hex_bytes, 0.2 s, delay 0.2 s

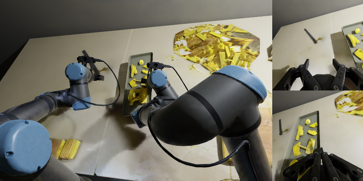R -113 862 680, -18 79 59, 96 27 -8, 5. L -432 746 682, -18 79 59, 96 27 -8, 87. Camera 937, -19 79 58, 97 23 0

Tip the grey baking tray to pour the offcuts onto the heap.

9A79FC7658227EE7D0FFF800800800800800800004
